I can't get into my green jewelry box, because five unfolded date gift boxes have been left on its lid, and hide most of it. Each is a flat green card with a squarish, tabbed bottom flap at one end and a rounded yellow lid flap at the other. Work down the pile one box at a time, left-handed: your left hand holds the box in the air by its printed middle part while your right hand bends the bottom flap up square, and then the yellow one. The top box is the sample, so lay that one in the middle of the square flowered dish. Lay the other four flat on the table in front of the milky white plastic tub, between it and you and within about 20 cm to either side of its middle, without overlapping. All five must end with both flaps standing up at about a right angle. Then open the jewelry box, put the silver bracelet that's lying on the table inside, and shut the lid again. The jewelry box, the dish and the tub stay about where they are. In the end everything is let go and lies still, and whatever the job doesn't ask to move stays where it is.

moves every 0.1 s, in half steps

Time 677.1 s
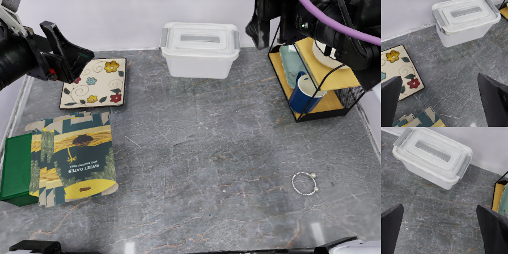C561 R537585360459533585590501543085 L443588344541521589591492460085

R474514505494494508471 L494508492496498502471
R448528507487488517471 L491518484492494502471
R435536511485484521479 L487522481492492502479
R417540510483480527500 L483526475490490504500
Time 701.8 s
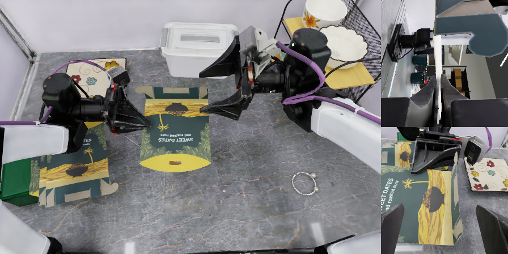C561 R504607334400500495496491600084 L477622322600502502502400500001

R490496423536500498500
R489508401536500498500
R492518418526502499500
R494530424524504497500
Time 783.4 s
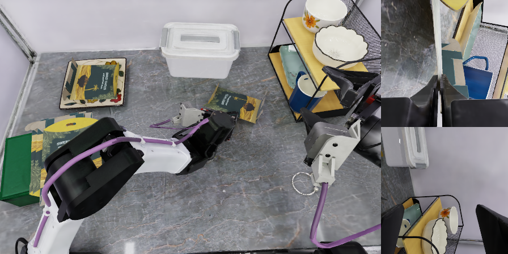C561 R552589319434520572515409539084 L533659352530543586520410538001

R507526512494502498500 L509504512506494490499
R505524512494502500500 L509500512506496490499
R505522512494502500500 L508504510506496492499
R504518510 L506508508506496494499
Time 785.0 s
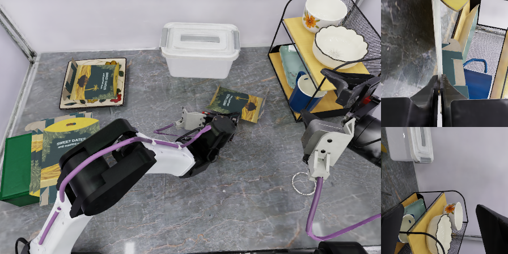C561 R553592321436523573515410541084 L534662353530538588514408536001

L498504500
hold
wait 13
R500498500500500500471 L500506500488502505540
R500498500500500500471 L500510502476502509540
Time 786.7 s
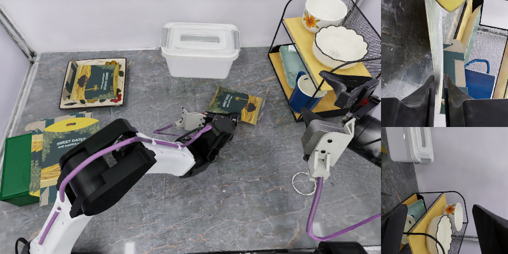C561 R553592321435523573515410541067 L534664353529542586517409538023

R500498500500500500480 L504510504465502512540
L506496510462500508528
L501490512458498506524
L496494508456496506513
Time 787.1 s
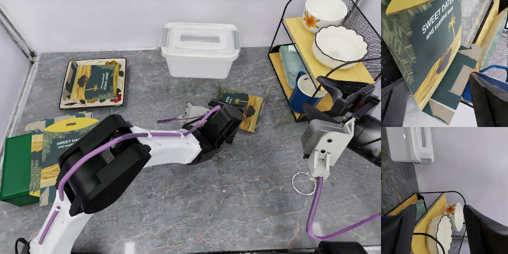C561 R553592321435523573515410542056 L536666354526558577525419553065

L492500498458496506500
L488504489462496506500
L485508477472496505500
L481504471480496501500
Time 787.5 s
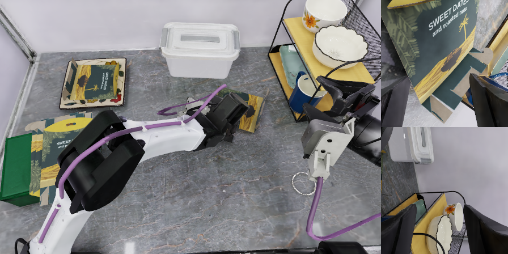C561 R553592321435523573515410541056 L535667353521571567529430565065

L483474473488496497500
L489442473494496494500
L481412475496498496500
L475384481
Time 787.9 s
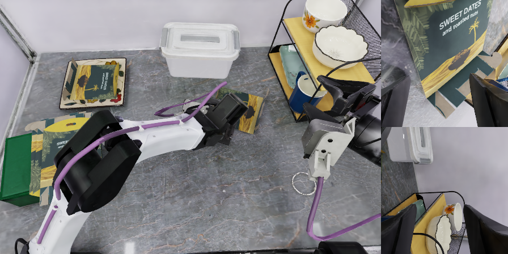C561 R553592321435523573515410541056 L532666351518575564531434568065

L481382489502500492500
L464386500504502496500
L447398509506506500500
L439412513504508504500
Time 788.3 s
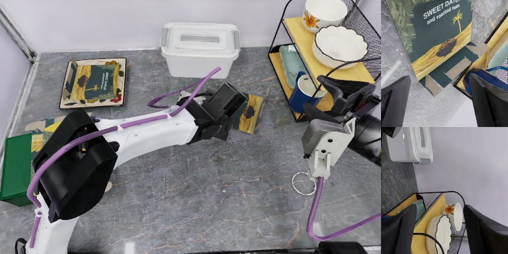C561 R553592321435523573515410541056 L528655350518575564533434568065

R496502502500498500500 L419418520506508508500
R492502506500496500500 L411426516506510510500
R488502509500494500500 L405436509505514514500
R471500523502486498500 L402438505505516514500
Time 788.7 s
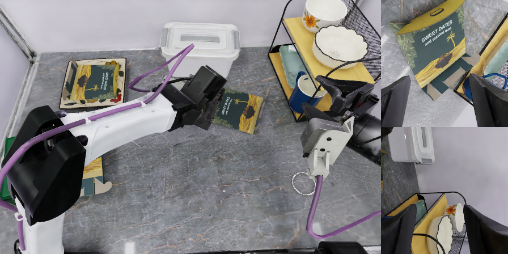C561 R552593322435524572514411543056 L516649354515576564540436566065

R456496534506480496500 L404438503507516514500
R442492541508474494500 L404438499507516514500
R430494545510470492500 L406440495507518512500
R424492546514468493500 L406442491507518512500
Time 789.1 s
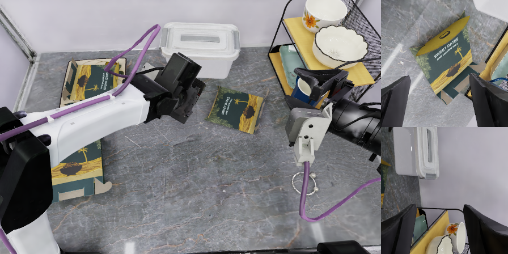C561 R546595328428527564508411545056 L503645355512576564549440563065

R418490546516466493500 L404446489507518514500
R440488533516476495500 L432454489506514508500
R439486527518476497500 L435456487506514510500
R433486525520474497500 L431460481506516510500
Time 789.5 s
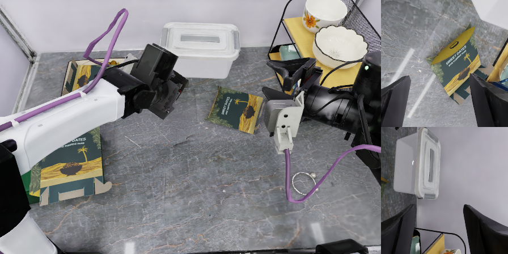C561 R534597335420528553497410544056 L490641354510576564559444558065

R416494530518468497500 L413462478505516514500
R435498525514476497500 L427462482506512508500
R433504519514476499500 L429456481508514508500
R429500515516476499500 L431462475508516510500
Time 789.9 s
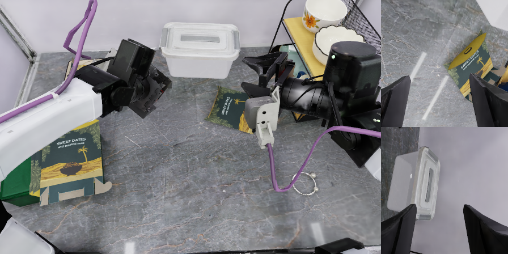C561 R524600339415529544490409540056 L479638353508577564566448554065

R413504518516470499500 L417468468505516512500
R431504515512476499500 L433468475508512508500
R433508509514478501500 L433466473508514508500
R430508505514476501500 L433470469508516510500
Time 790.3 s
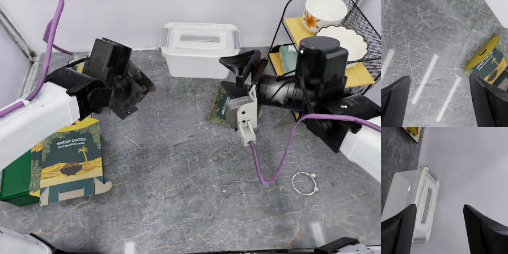C561 R513604342411529534484408536056 L468636350506577564572453550065

R412512504516472501500 L420474462505518514500
R430512503512478501500 L435474469508514510500
R432516499512478501500 L438476465508516510500
R430514495514478501500 L438480461507516512500
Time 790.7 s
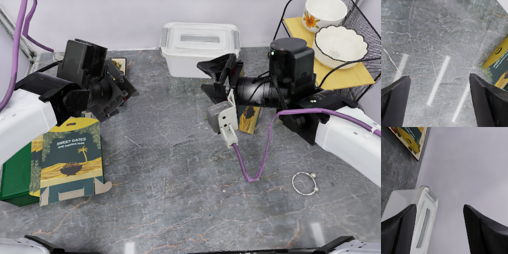C561 R502608343408530525479407531056 L458634345504577564579458545065

R416520494514474503500 L424486454505518516500
R432518493512478503500 L440482463505514512500
R434522491510478502500 L442482465505514512500
R435518487512478503500 L440488463505514512500
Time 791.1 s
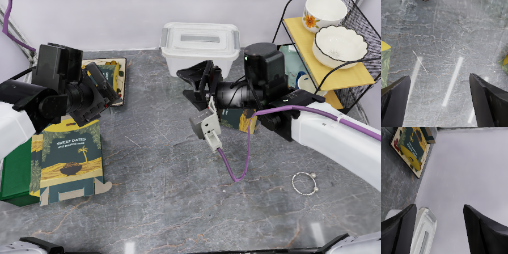C561 R492614343406530515475407526056 L447633341501577564584465540065

R419522484514474503500 L424496454503514514500
R433522481512478503500 L440494463506512510500
R435526479510480502500 L444492463505512512500
R437526477512480505500 L444496463505512512500
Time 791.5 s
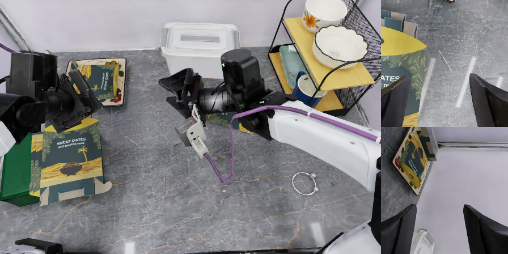C561 R482619341405530507472406521056 L437634336498577564588472537065

R423530472512476505500 L428502456503512514500
R437526475510480502500 L444498465504510510500
R439526471510480502500 L448498463503512512500
R441526471510480504500 L450500460503514514500
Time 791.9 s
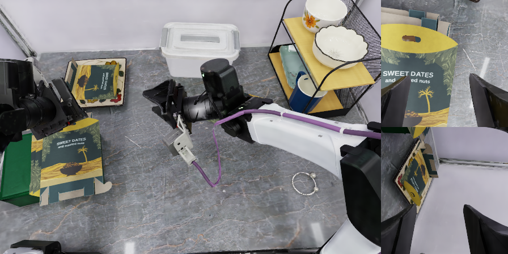C561 R472626338405530499470406515056 L426634331494577563591479535065

R430532465512476505500 L434506449501512516500
R443530469508480504500 L450502458503510512500
R444534461508480504500 L454502458503512512500
R446532461510480504500 L454506454501514514500
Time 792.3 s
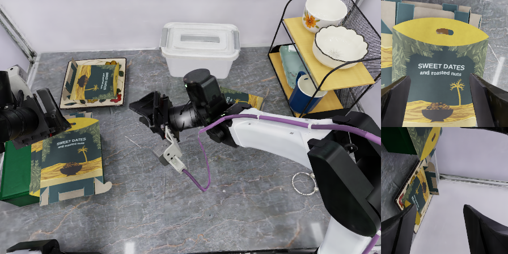C561 R464633334405530490469406510056 L417635325489578562594487532065

R440534457510478506500 L447510445499512514500
R448532461508480504500 L458506454501510512500
R456528462506482504500 L470506460504512510500
R465518468508484504500 L478508465504512510500
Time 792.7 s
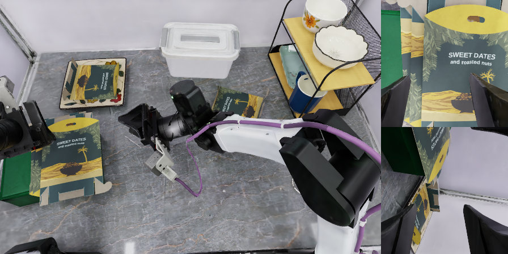C561 R457639329406530483468405505056 L409637318485578561595495530065

R467512470508486506500 L478510465502510508500
R469514470506486504500 L481506469504510506500
R473516471504488504500 L487504477504510504500
R477512475504490502500 L491504482504508504500
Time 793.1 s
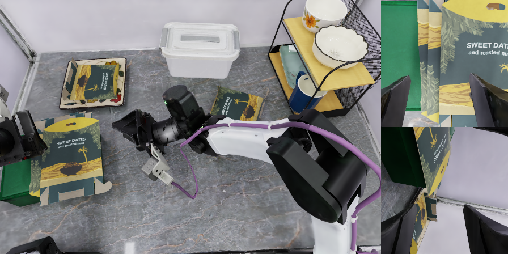C561 R453642326407530479469405501056 L404638313483578560596500527065

R481510477502492502500 L495504484504506502500
R483508479502492502500 L497504486504506502500
R483510479502492502500 L495504484506504500500
R483512479502492502500 L495504486506504500500
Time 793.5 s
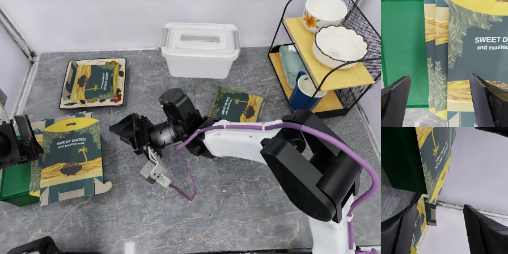C561 R451643325407530478469405500056 L402638311482578559597503525065

R487508481502492502500 L499504488506504500500
R489504483500494502500 L504502494506504498500
R493500488 L508502498506504498500
R493498488 L508502498506502496500
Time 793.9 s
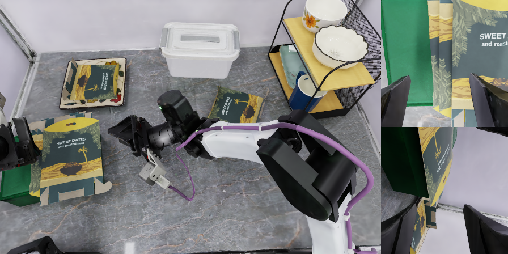C561 R450644324407530477469405499056 L401638310482578559597504524065

R495500488 L508502498506500496500
R495500488 L508502498506500496500
R494502490 L506500500506500496500
R496502492 L502496504506500498500
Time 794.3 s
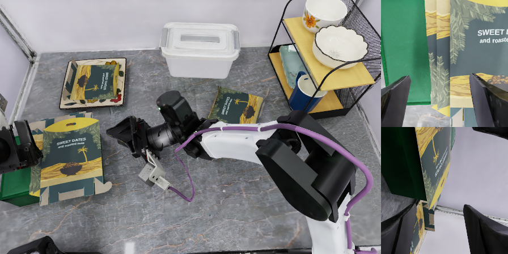C561 R450644323408529475470405498056 L402639309483578560597503523065

R498502496 L500496506
L500498506
L498498506
L498496506
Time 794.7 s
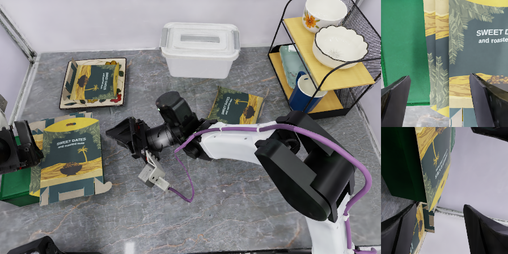C561 R449644323408529475470405498056 L403639309484578561597503523065

L498496506
L498496504
hold
hold
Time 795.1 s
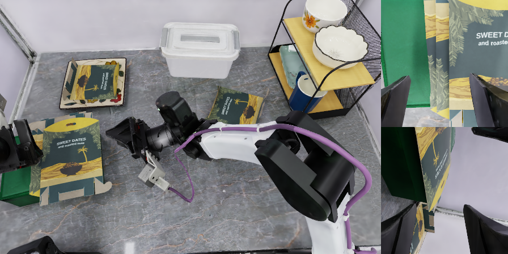C561 R449644323408529475470405498056 L402639310483577562597503523065

hold
L500518508500500500460
L499532514500500500460
L499536514500502500460
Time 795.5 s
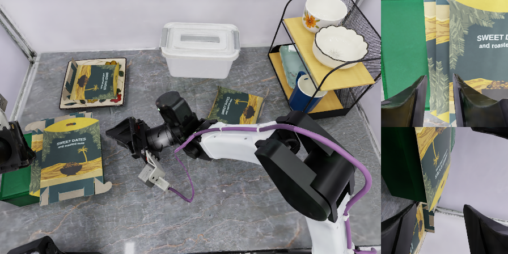C561 R449644323408529475470405498056 L402641310483577562597502524025

L499538512498502500473
L499532512500502500477
L502530510500502500492
L502528508
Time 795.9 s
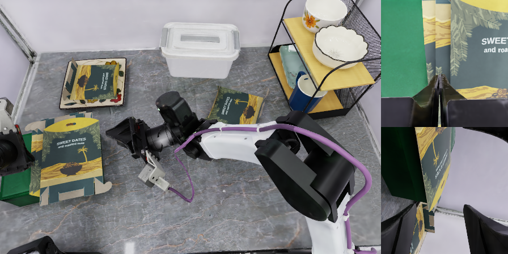C561 R449644323408529475470405498056 L402646311483577562597502524000

L502524506
L502524506
L504520504
L504520502
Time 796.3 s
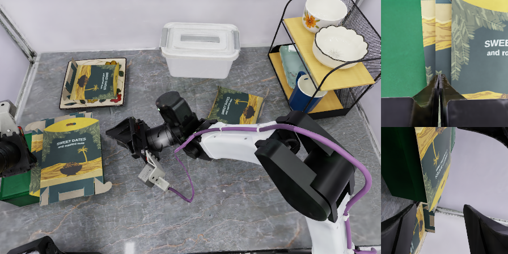C561 R449644323408529475470405499056 L402648312483576562597502524000

L504522502
L504520502
L504516500
L504510502
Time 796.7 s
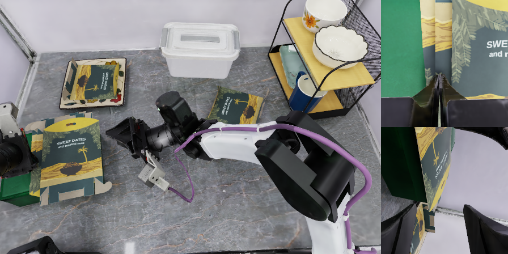C561 R449644323408529475470405499056 L402650312483576562597502524000

L504508500
L504508500
L504510498
L504508498
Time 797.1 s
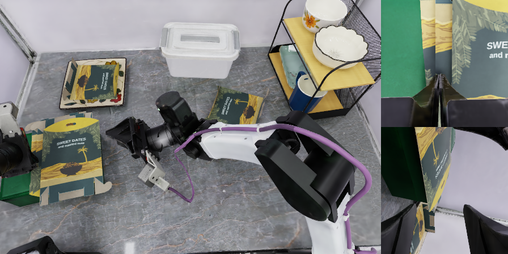C561 R449644323408529475470405499056 L402650312483576562597502524000

L504506498
L502504500
L502502500
hold
L502502500500502500537
L502502500500502500537
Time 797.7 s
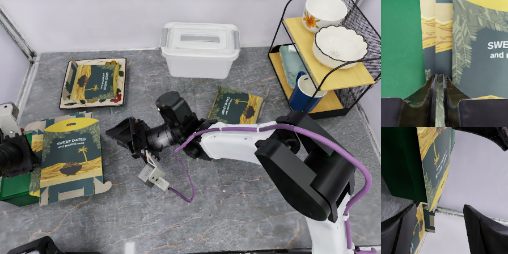C561 R449644323408529475470405499056 L402650312483577562597502524020

L502502498500502500531
L504502498
L504502496
L504502498
L504502496
R498504500500500502500 L504500498
R496506498500500506500 L504498498
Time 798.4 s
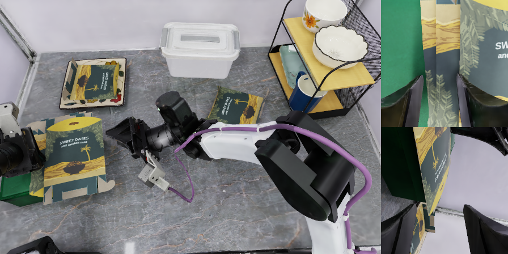C561 R449644323408529475471404499056 L402650312483576562597502524036

R488516495497500516500 L504486498
R480530493495500524500 L502474496
R471544485491500528500 L508450496502504500500
R461544476491498528500 L514426495504510500500
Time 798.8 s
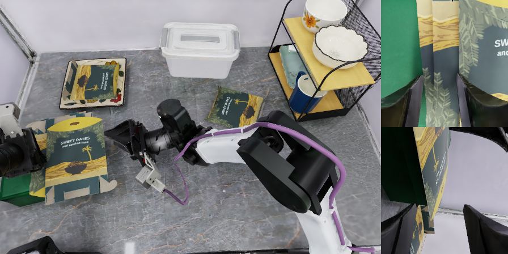C561 R446649323405520476479402501056 L403650311485577562598502522036

R455520474495498524500 L526402497512518501500
R453496478499500520500 L528394501518522503500
R456478490503502516500 L528404497518522505500
R468470504505504514500 L518432497510516504500
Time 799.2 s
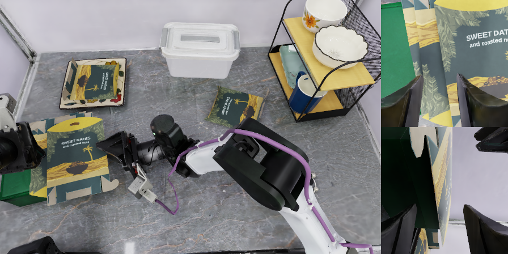C561 R439652318405513472486401504056 L408639311492573568599500512036

R484480509504506508500 L514442497508514504500
R493494512502506504500 L510446498508512504500
R498500510502506502500 L510442500510512504500
R498500510502506502500 L508438504514510505500
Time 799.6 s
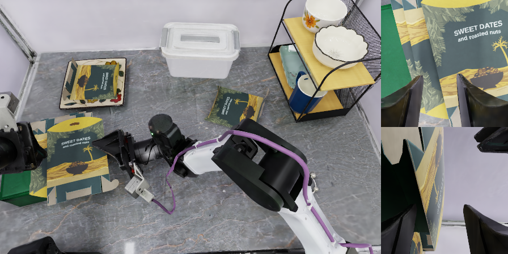C561 R438650318404511472488401503056 L410636310497572569600499506036

R498502510 L506440504514508505500
R498502508 L506444504512508505500
R498502506 L504446504512508505500
R498498504 L504446504512508507500
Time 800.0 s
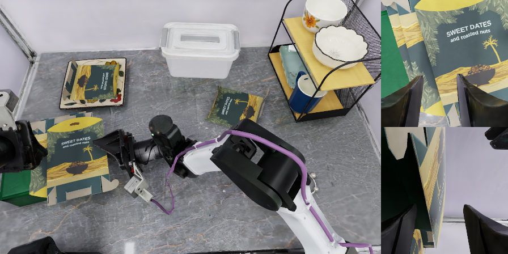C561 R438651319404511475488401503056 L412633310500571571600499501036

R498496502 L502448504512506507500
R498496500 L500452504510504506500
L496454506510502504500
L494460506510500504500
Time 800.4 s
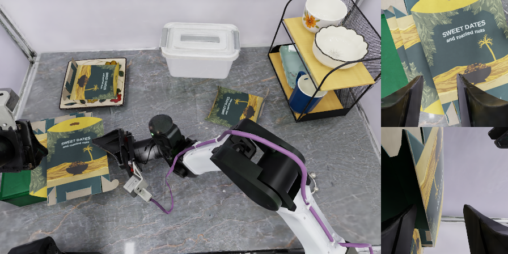C561 R438650320404510475489401503056 L413631310501570572600500499036

L492462506508498504500
L492462506508498504500
L490462506508498504500
L490466506508498504500
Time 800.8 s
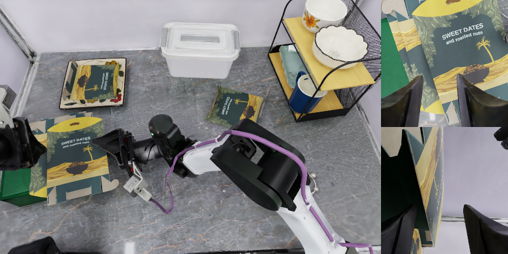C561 R438650320404510475489401503056 L413628310501568573600500498036

L494480504506498504500
L496494500
L496500498
L496502500
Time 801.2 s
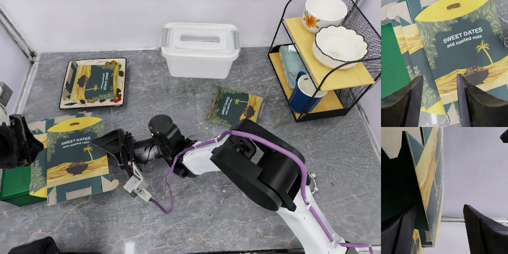C561 R438650319404510475489401503056 L413626310501567575600501498036

L496504500
L496504500
L496504500
L496502500
hold
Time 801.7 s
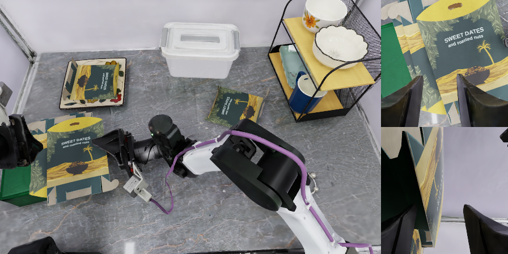C561 R438650319404510475489401503056 L413626310500567574600502498036

hold
hold
hold
R500500500500500500460
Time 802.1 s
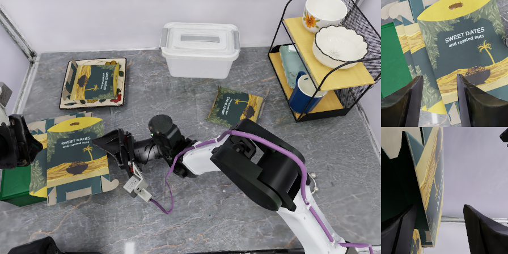C561 R438650319404510475489401503050 L413626310500567574600502499036

R500500500500500500460
R500500500500500500460
R500500500500500500482
R500500500500500500489
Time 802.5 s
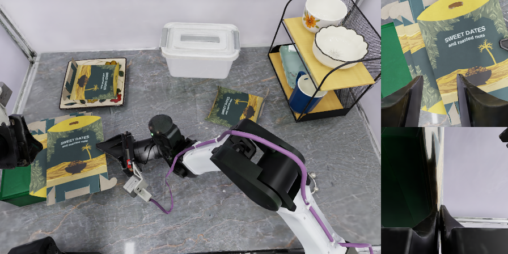C561 R438650319404510475489401502002 L413626310500567574600502499036

hold
hold
hold
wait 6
R506482500 L521502523505504484520
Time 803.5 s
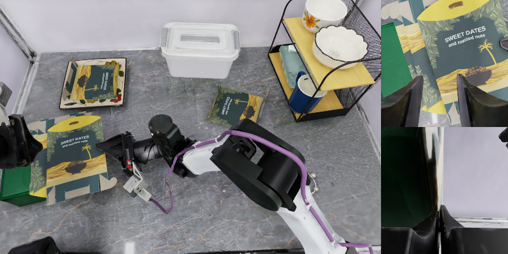C561 R438650319404510475489401502002 L412626310500567574600502499039

R512462501 L542502546510504468520
R538448500498502500499 L561500565512508455514
R564438501498506500499 L577498574515510445500
R586438496500508502499 L581496566515512445500
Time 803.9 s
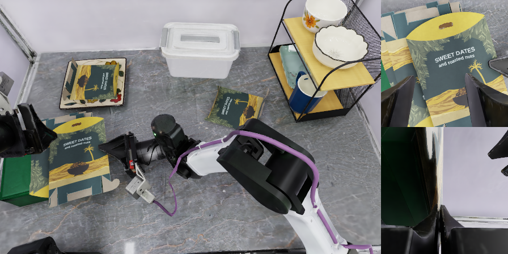C561 R442648318404512476487401505002 L418627318511564576599485498056

R600440505504510506499 L581492556513512447500
R598448509504510508499 L574484548514512453500
R598452505506510510499 L572484542510514454500
R596448499507508512499 L572490538508516454500
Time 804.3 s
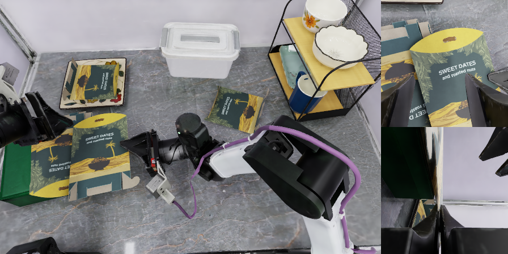C561 R456646319402513482485401508002 L426626325526556579594465494056

R592442494509506514499 L571490531506516456500
R594436495511506517499 L573490528504518456500
R594436495511506515499 L573488524502518456500
R594442493511506515499 L571488519502518458500
